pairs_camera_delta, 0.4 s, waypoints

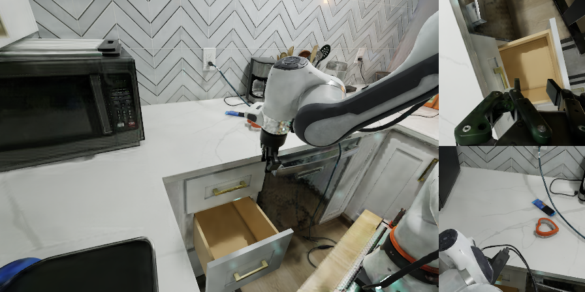R 156 61 705, 1 69 72, 10 72 -69, 44. Camera 477, 6 -84 -54

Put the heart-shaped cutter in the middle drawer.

position x=+20 y=-118 z=+139 rotation rx=-6.4 ry=+6.5 rz=+7.0 grip=+1
